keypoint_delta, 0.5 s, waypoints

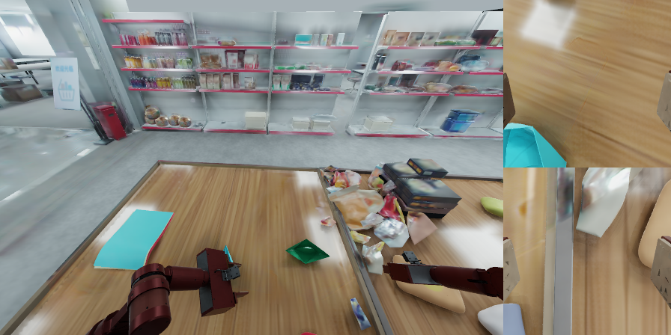R 480 598 250, 6 88 46, 100 -4 -6, 65. L -35 593 219, 60 75 27, 31 9 -95, 70. Base. Head 0 36. Camera 773, 0 59 80, 100 0 0

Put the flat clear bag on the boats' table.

R502500499503500500494501502 L500500500500499504502502495 B525502502
